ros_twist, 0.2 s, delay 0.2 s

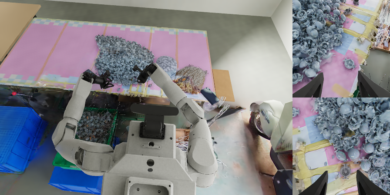R 723 123 76, 16 48 -86, 95 -33 0, 43. L 654 336 87, 32 -70 -64, -91 -42 1, 51. Camera -165 14 1214, 54 3 -84, 9 -100 2

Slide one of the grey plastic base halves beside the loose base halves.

right_twist: {linear: {x: -0.005, y: -0.001, z: -0.001}, angular: {x: 0.00, y: 0.00, z: 0.00}}
right_gripper: {position: 0.042}
left_twist: {linear: {x: 0.000, y: 0.000, z: 0.000}, angular: {x: 0.00, y: 0.00, z: 0.00}}
left_gripper: {position: 0.051}
